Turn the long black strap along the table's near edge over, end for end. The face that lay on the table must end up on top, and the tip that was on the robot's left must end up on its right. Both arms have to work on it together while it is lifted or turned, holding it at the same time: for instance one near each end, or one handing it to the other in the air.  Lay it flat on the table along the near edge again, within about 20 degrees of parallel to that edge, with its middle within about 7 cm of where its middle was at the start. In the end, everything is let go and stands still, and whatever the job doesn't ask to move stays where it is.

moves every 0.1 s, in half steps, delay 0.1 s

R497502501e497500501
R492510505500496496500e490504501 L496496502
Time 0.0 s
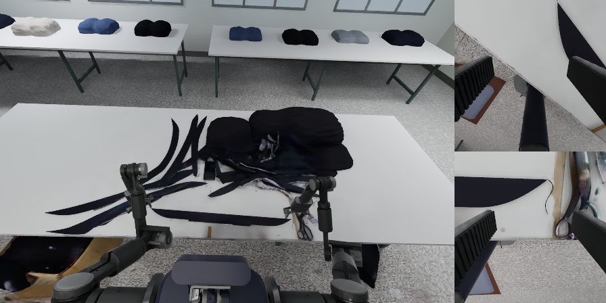C548 R603778377498600499600502497075e628746322 L395769378499600493575505566073e416742334

R482520510502488489500e479506503 L496496502
R471528512501482487500e469510504 L498498503
R461532516504476483500e459512505 L498498503
R451536521506470480500e450514504 L497496501
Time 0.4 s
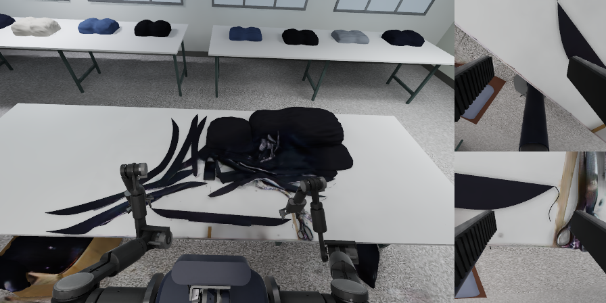C548 R599784379506600500599494508075e623748322 L395769378499600493575505566073e416742334

R441534526509462475500e440514504
R436528530509458470500e435512506
R421518537513452468500e429510504
R414504542517448466500e427510503
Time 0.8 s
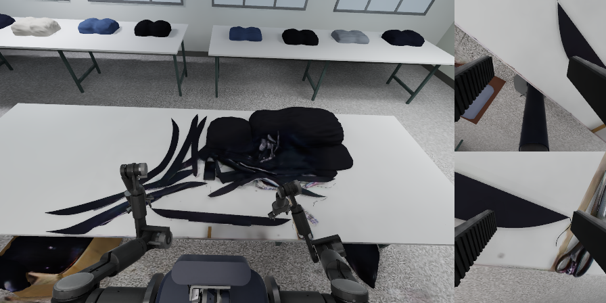C548 R588790386525596512589472535075e611750322 L395769378499600493575505566073e416742334

R400486545521444464500e423506501
R388468549524442463500e423504501
R374446548529442462500e422500500
R365424544533442459500e424498496
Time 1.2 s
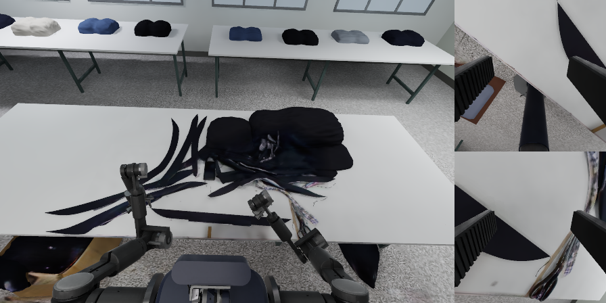C548 R567786396539582542556442560075e596752323 L395769378499600493575505566073e416742334

R353404536535440461500e426494497
R342388524538444463500e429492495
R341374507543448463500e432490495
R340362490546452465500e437488495
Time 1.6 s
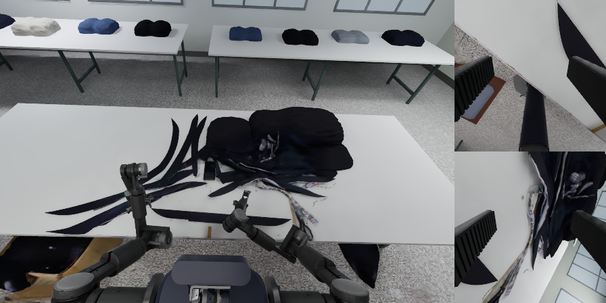C548 R537765403534553578507416554075e581751322 L395769378499600493575505566073e416742334

R351360473544458469500e443486497
R361364461542462472500e448486495
R378374453540468478500e454488494
R399390447535476482500e460488496
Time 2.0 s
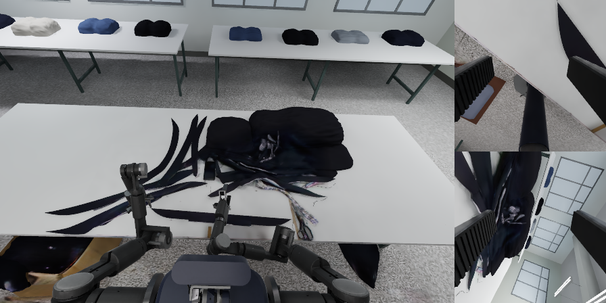C548 R507737398515517597473406521075e570748321 L395769378499600493575505566073e416742334

R421410449529482485500e466488497
R445432460521486490500e478492498
R469460475512492496500e487494499
R491486492e493498500
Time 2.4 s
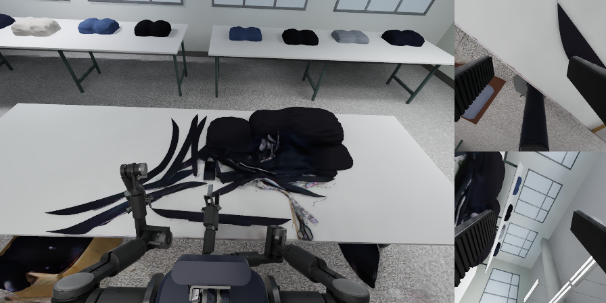C548 R492720389503498600462408499075e564746320 L395769378499600493575505566073e416742334

R500494500
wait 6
L501502503e500500500
L502508508500494500500e498502499
L504514517502488501500e495504497
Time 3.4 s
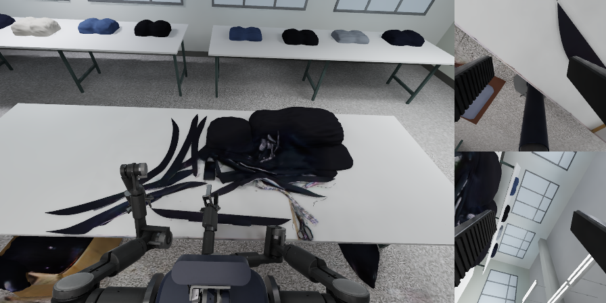C548 R491719388502496600462408498075e564746320 L395769378500600494574505567073e416742334

L507520523502484501500e493506496
L509526527503480499500e490508494
L511530531503478499500e488510492
L513536532501474498500e485510493
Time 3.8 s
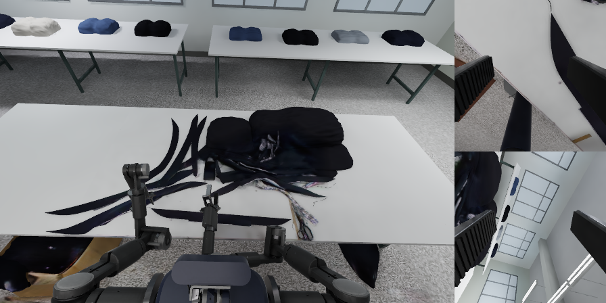C548 R491719388502496600462408498075e564746320 L396772383500600496565503576073e415743333

L517540532502470497500e487512491
L521544530502470497500e485514490
L525546528500470496500e485512490
L524546525499468494500e485510493
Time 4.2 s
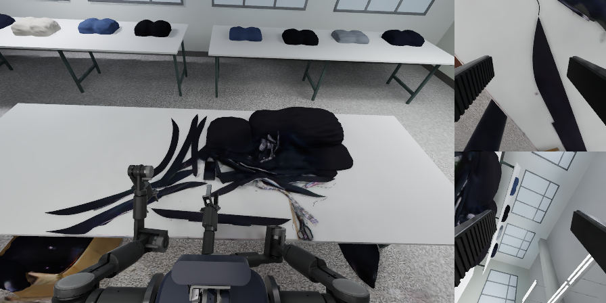C548 R491719388502496600462408497075e564746320 L400780391503600499546500589073e412746332

L526546522497468493500e485510493
L527544517495470492500e485510493
L526540515497472493500e487510491
L521534511497474493500e488510492
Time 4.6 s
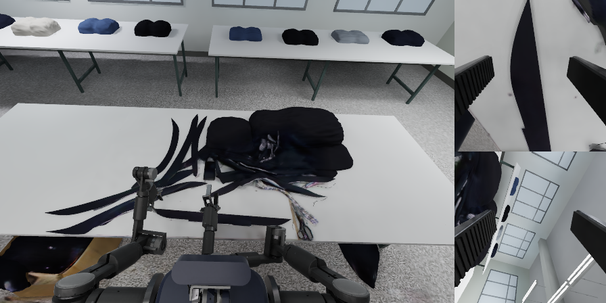C548 R491719388502496600462408497075e564746320 L407791396510600499520499598073e409748330

L519530507496480495500e492508495
L514522504498486496500e493504496
L509514501499492497500e496504495
L501506498e498502499
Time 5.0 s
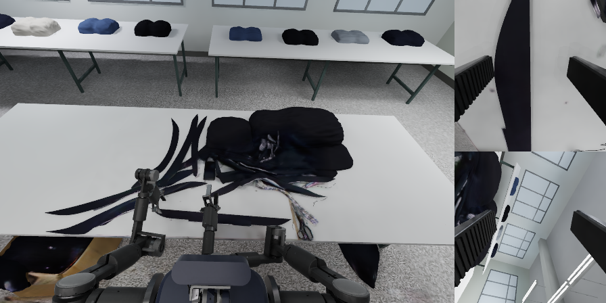C548 R491719388502496600462408497075e564746320 L411796398514599499506500600073e407749329

hold
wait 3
L500502500500500500495
L501504498500500500495
L501504498497500501495
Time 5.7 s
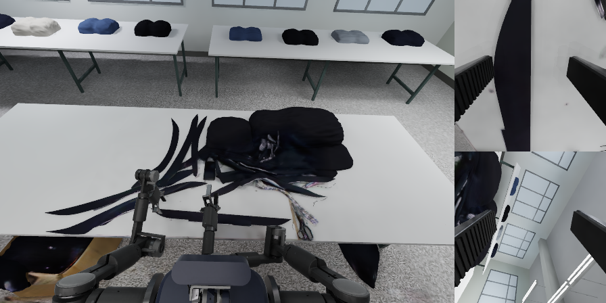C548 R491719388502496600462408498075e564746320 L411797398514599499505500600072e407750328

L500504500497500501493e476502501
L500504500500500500493e469506497
L494506498502502501493
L498506499500500500493
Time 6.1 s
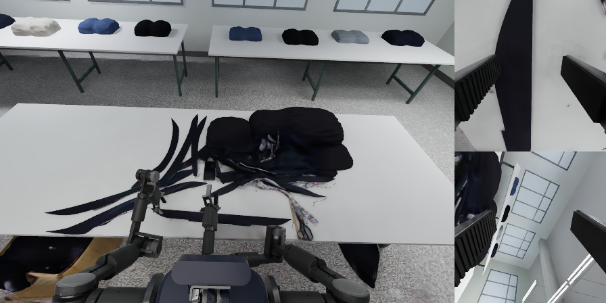C548 R491719388502496600462408498075e564746320 L412798397514599498506502600063e404750328

L501506498500500500493
L501504498500500500493
L501504498500500500493e477502499
L500504500500500500493e472502499
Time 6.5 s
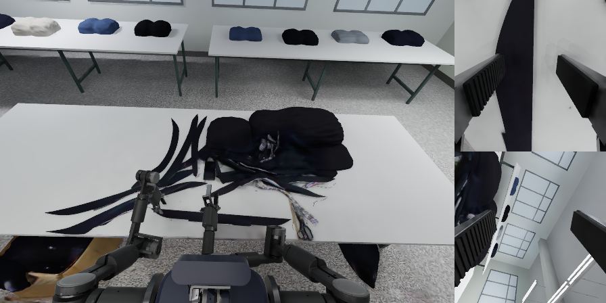C548 R491719388502496600462408497075e564746320 L412799397514599498506501600054e403751328

L494506498499500502493
L498506499499500502493
L500504500500500500493
L500504500500500500493
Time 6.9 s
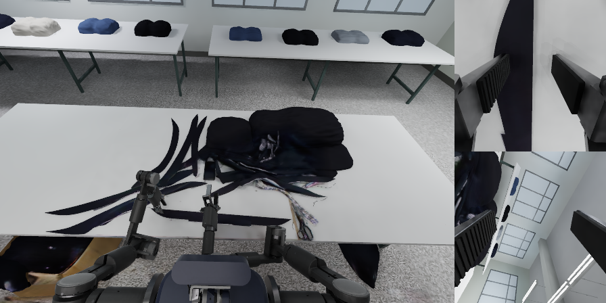C548 R491719388502496600462408497075e564746320 L412799397514599498506501600044e400751328

L500504500500500500493e484500499
L500504500500500500493e479500499
L496504500500500500493
L497504501500500500494
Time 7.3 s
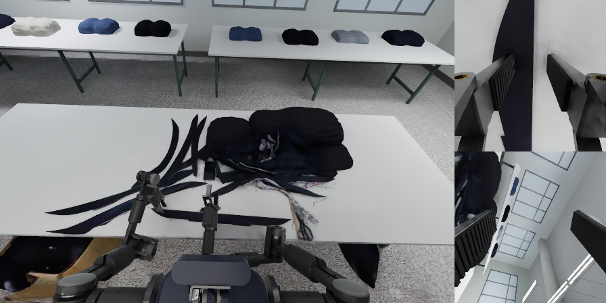C548 R491719388502496600462408497075e564746320 L412800397514599498506502600034e398751327

L500506500
L500506500
L500504500
L500504500
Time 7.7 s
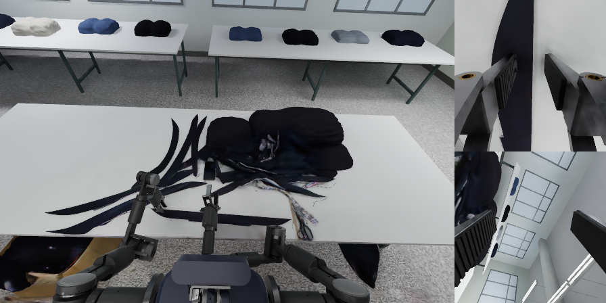C548 R491719388502496600462408497075e564746320 L412801397514599498505501600030e397751327

L500500500
L500500500
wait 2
L500498500
L500494500
L500496500500500500495
L500498500500500500495
L500500500500500500493
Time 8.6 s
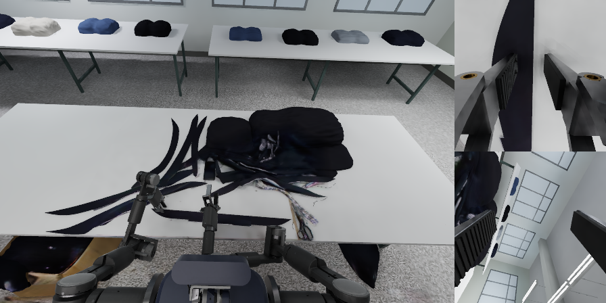C548 R491719388502496600462408497075e564746320 L412801397514599498505502600028e397751327

L500500500500500500493
L500500500500500500493
L500500500500500500493
L500500500500500500493
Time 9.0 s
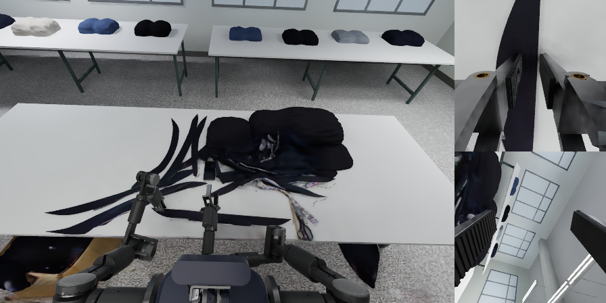C548 R491719388502496600462408497075e564746320 L412801397514599498506502600019e397751327

L500500500500500500493
L500500500500500500494
L500500500500500500495
L500500500500500500495
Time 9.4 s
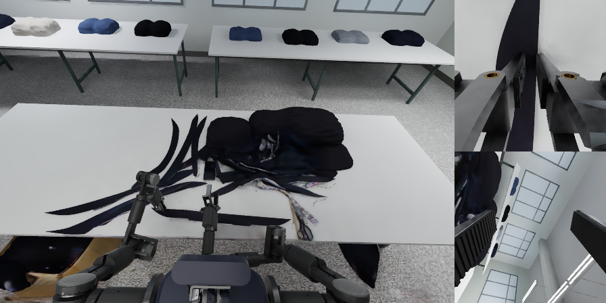C548 R491719388502496600462408497075e564746320 L412801397514599498506501600011e397751327

L500500500500500500495
L500500500500500500495
L500500500500500500495
L500500500500500500495
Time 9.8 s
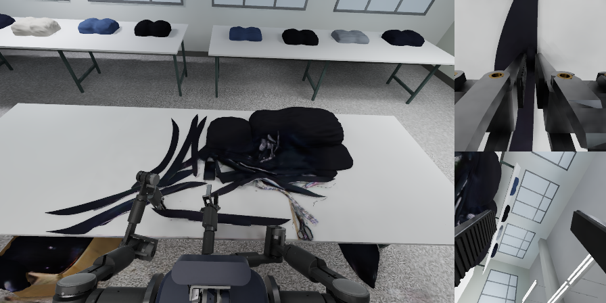C548 R491719388502496600462408497075e564746320 L412801397514599498506501600008e397751327

L500500500500500500507
hold
hold
hold
